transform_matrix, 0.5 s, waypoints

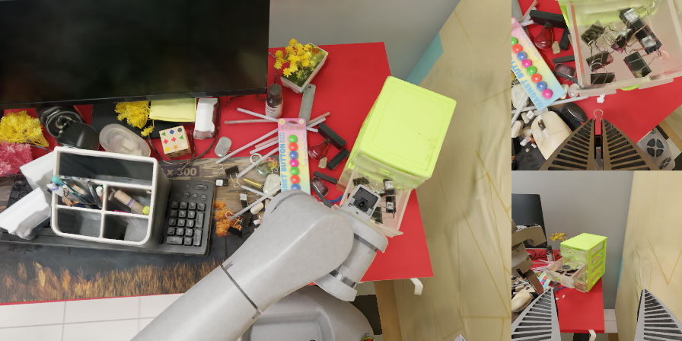R 352 -267 250, 93 -2 -38, -1 -100 2, 119. L 539 -68 84, 19 -15 -97, -62 -79 0, 8. Camera 429 84 841, 32 -2 -95, -7 -100 0
right matrix: 0.379 -0.011 0.925 0.352 0.011 -1.000 -0.016 -0.267 0.925 0.017 -0.378 0.250; gripper: 0.119
left matrix: 0.765 -0.616 0.190 0.539 -0.597 -0.788 -0.150 -0.068 0.242 0.001 -0.970 0.084; gripper: 0.008

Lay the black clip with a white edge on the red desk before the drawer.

left matrix: 0.677 -0.717 0.168 0.509 -0.696 -0.697 -0.172 -0.155 0.241 -0.001 -0.971 0.028; gripper: 0.006
